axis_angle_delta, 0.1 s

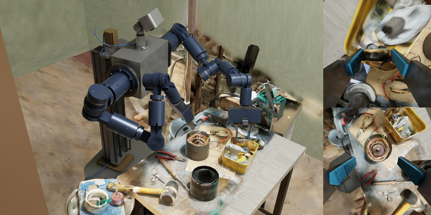R 396 -122 222, 24 35 -90, 83 -56 0, 81. L 633 55 92, 14 -28 -95, -89 -45 1, 54. Base. Head 5 58. Camera 945 -1456 1295, -38 73 -56, 89 46 0

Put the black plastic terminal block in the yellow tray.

right position: 0.0 0.0 0.0; gripper: 8.0
left position: 0.0 -0.2 -1.2; gripper: 1.3
base: 0.0 0.0 0.0
